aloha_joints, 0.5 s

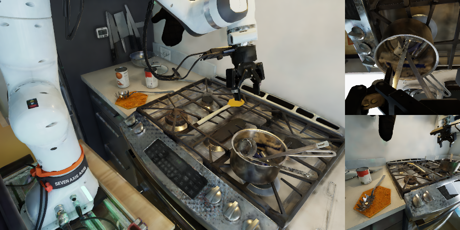R joints -15 9 -6 -113 -26 118 96, 514 -289 268, -17 -38 -91, 96 -25 -8, 88. Camera -83 -522 629, 58 57 -58, 69 -73 -2
[-0.258, 0.160, -0.107, -1.964, -0.451, 2.065, 1.671, 1.00]

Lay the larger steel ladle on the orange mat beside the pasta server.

[-0.293, 0.281, -0.146, -1.854, -0.521, 2.004, 1.960, 1.00]
